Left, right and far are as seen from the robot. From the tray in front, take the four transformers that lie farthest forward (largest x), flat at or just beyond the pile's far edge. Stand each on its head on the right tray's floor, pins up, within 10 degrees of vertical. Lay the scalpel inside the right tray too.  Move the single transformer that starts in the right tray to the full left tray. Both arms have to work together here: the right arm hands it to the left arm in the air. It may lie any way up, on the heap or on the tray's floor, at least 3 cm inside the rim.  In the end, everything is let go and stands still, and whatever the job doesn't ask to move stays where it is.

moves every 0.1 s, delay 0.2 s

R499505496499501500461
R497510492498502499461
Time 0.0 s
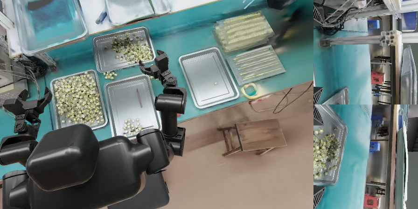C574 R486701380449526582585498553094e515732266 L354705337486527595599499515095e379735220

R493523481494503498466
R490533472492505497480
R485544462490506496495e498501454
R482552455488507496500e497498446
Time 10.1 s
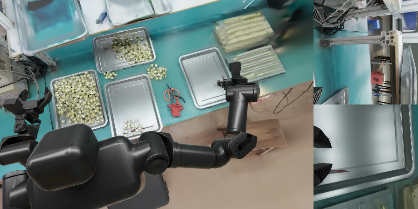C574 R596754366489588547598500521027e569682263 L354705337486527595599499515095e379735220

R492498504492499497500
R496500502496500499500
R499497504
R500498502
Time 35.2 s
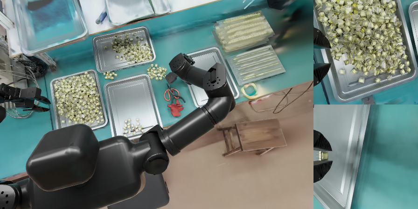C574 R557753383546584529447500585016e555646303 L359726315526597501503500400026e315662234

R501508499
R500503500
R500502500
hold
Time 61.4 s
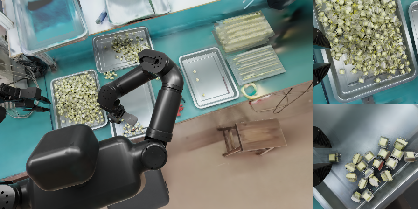C574 R447758307497600501451500413027e512649329 L359726315526597501503500400026e315662234

R508496490510500520500
R508496488510499520500
R506497490506500514500
R505499490502500508500
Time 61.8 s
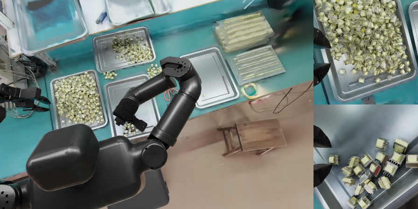C574 R449756308472594517452501412028e531654324 L359726315526597501503500400026e315662234

R501498497502500504500
R501499497
hold
hold
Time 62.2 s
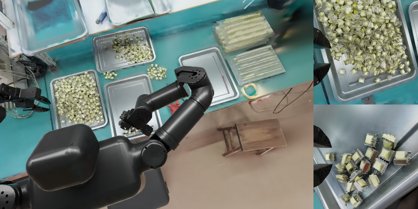C574 R451756305462590521452500413028e542658317 L359726315526597501503500400026e315662234

R499501499
R500502499
R501505498
R501508499
R501506500
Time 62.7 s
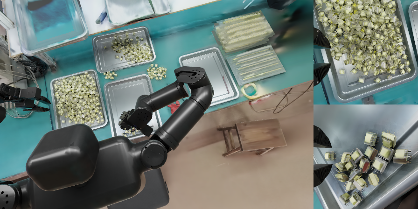C574 R450756305462590521452500413028e542659317 L359726315526597501503500400026e315662234

R501504500
R500502500500500500471
R500501500500500500471
R500500501500500500480
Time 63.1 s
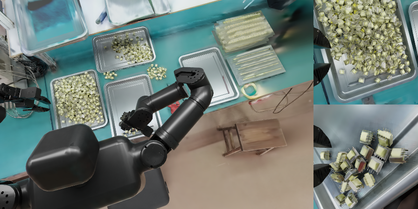C574 R451758305462590521451500413028e542660317 L359726315526597501503500400026e315662234

R500500501500500500484
R500500501500500500484
R500500501500500500484
R500496501
R500493501
R500483502
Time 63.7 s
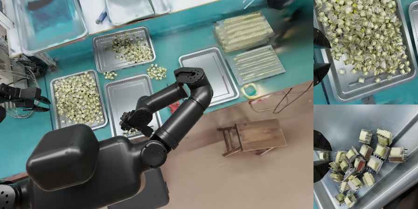C574 R451758304462590521452499412017e542660317 L359726315526597501503500400026e315662234

R502475502501500499490
R511473508501497495490
R521475512501495492490
R536482522502493486490
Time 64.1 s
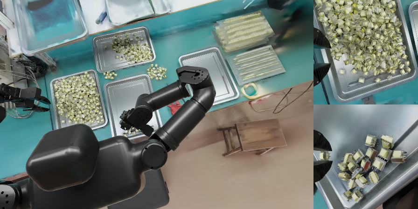C574 R453752305465591520452500412017e544656316 L359726315526597501503500400026e315662234

R548490527501490481490
R556494533501489478490
R561497533501489476490
R562499532501489475490e483478508
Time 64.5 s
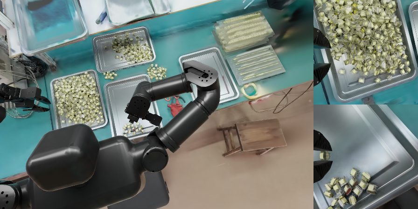C574 R467747310481597516463508408017e546647313 L359726315526597501503500400026e315662234

R563499531500489475490e479481509
R564499531500489474490
R563499530500489474490
R563500528499489475490
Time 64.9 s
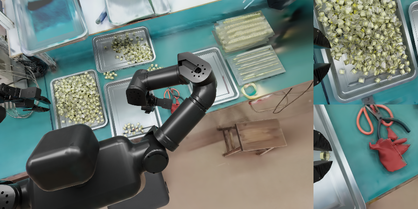C574 R497746325519597517488519403017e539639316 L359726315526597501503500400026e315662234

R564501526499489475490e477493510
R564501525499489474490e471490512
R566498527499489474490
R566499525498489474490
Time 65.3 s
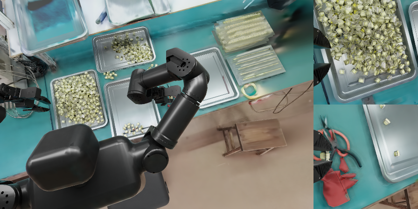C574 R524746338550584523512519403017e530637321 L359726315526597501503500400026e315662234

R566500523498489474490e461507516
R562503522499490475490e456515517
R559504524500490477490
R543514515499493483490
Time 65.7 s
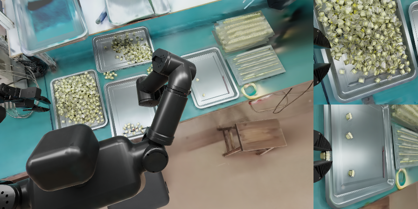C574 R550746350572561532534510406017e518640326 L359726315526597501503500400026e315662234

R531521509499496488490e475538509
R515523505499497494490e474531506
R506521503500498497490
R502516500
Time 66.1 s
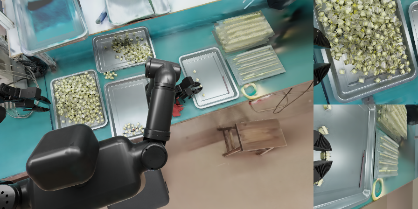C574 R565751356580546539543501410017e508652330 L359726315526597501503500400026e315662234

R500511499
R499505500e487503501
R498504500e486501501
R500500502
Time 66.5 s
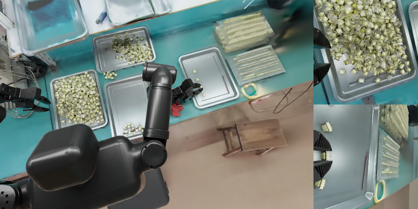C574 R567758356581544540544500410017e504660331 L359726315526597501503500400026e315662234

hold
hold
hold
hold
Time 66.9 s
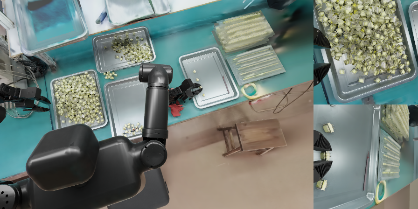C574 R567758357580544540545500411017e501660331 L359726315526597501503500400026e315662234

R500502499
R500504500
R499505500
R500500500
R500500500500500500490
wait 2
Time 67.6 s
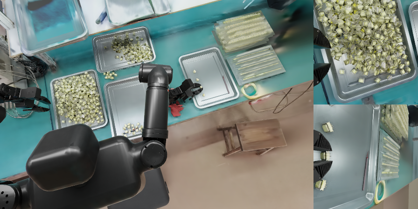C574 R567758357581543540545500411017e501661331 L359726315526597501503500400026e315662234

hold
hold
R499500501500500500515
R499500500500500500515
R499497500500500500513
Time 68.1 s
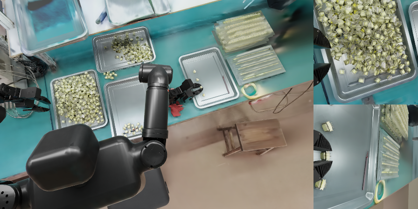C574 R567758357581543540544500410017e501661331 L359726315526597501503500400026e315662234

R500494500500500500506
R500485500
R501478500
R496474499499500502500
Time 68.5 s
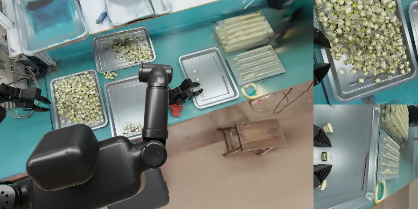C574 R566757357581543540545500411030e501658331 L359726315526597501503500400026e315662234

R490472497498500504500e495459496
R478476495496500508500e494452492
R470479493495500511500
R469484493495500511500
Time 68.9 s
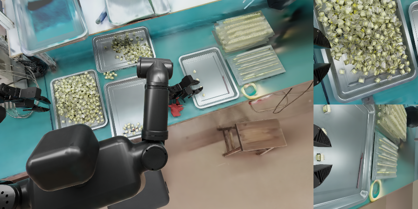C574 R563748356578548539545500411030e500646330 L359726315526597501503500400026e315662234

R472488493495500510500
R480492495497500507500e509474489
R488493497498500504500e512484492
R494498497
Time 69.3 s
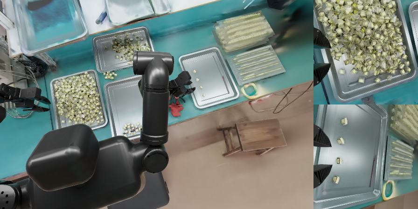C574 R551743353570562535545500410030e500629325 L359726315526597501503500400026e315662234

R498498500
hold
hold
hold
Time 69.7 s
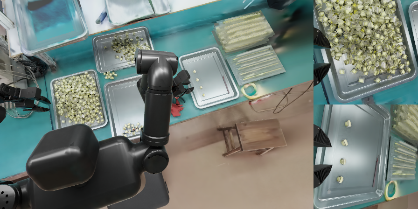C574 R548742352569564534545500410030e502626324 L359726315526597501503500400026e315662234

hold
hold
hold
hold
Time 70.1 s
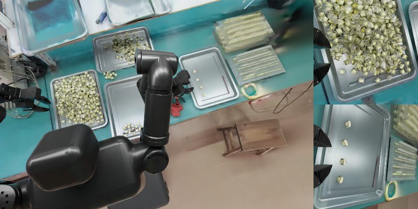C574 R548741352568565534545500411030e502626324 L359726315526597501503500400026e315662234

hold
hold
hold
hold
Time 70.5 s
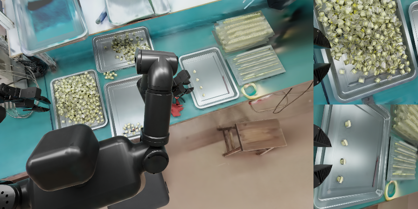C574 R548741352568565534545500410030e502626324 L359726315526597501503500400026e315662234

hold
hold
hold
hold
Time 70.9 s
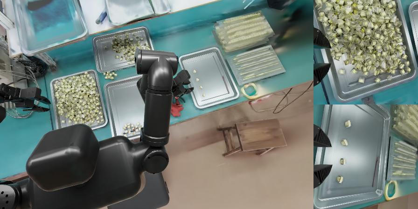C574 R548741352568565534545500410030e502626324 L359726315526597501503500400026e315662234

done
